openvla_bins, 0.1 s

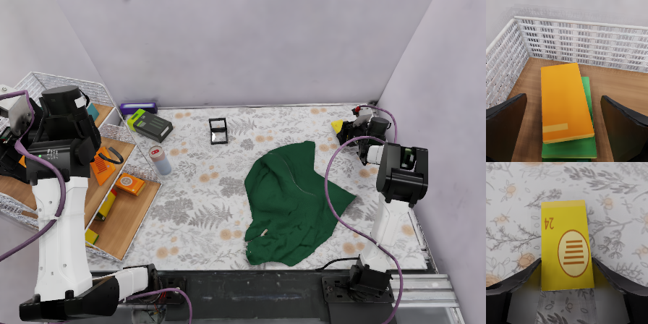R 413 -116 1101, -21 -51 83, 97 -20 12, 49. L -472 -19 558, -99 2 12, 6 -81 59, 86. Camera 903, -3 -55 -84

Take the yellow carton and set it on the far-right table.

128 129 130 128 128 128 16 128 129 129 127 129 128 237
